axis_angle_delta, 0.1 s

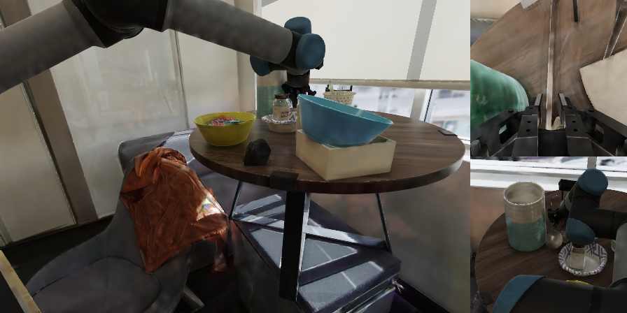R 927 -289 51, 51 15 -85, -15 -95 -26, 20. Camera 72 -611 204, 75 55 -37, 58 -81 -5

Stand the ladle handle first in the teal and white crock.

position: 0.3 0.3 -0.4; rotation: 0.07 0.93 -0.36 0.1; gripper: 2.0
